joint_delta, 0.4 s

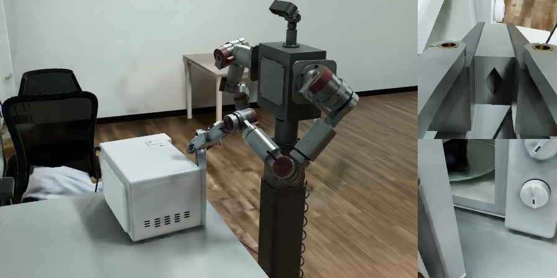R joints 76 -61 -135 -119 -62 41 81, 283 -216 189, 86 43 -26, 44 -90 0, 82. L joints 49 84 -44 -97 -44 60 6, 378 -22 252, 17 -80 -57, -98 -21 0, 0. Camera 941 1739 977, -32 -88 -34, -94 34 0

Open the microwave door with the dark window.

R501497497504497503500501 L511480500472463506533500
